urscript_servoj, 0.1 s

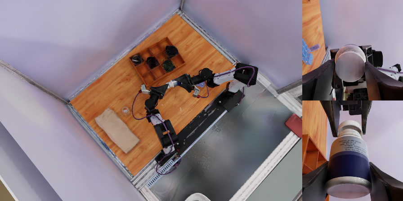R joints 31 87 21 66 -38 -85, 296 -39 181, 36 93 0, 9 -4 100, 49. L joints -19 102 38 63 49 -89, 324 33 182, 38 -92 -1, 2 -1 100, 38. Camera 90 399 1467, 17 -17 -97, -68 -73 1
servoj([0.5423, 1.5118, 0.3639, 1.1529, -0.6616, -1.4793]) # right
rq_move(114) # right
servoj([-0.3320, 1.7753, 0.6623, 1.0938, 0.8475, -1.5599]) # left
rq_move(146) # left

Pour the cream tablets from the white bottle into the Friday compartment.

servoj([0.5408, 1.2886, 0.2089, 1.0350, -0.5375, -1.4763]) # right
rq_move(152) # right
servoj([-0.3276, 1.7717, 0.6607, 1.0937, 0.8403, -1.5612]) # left
rq_move(181) # left
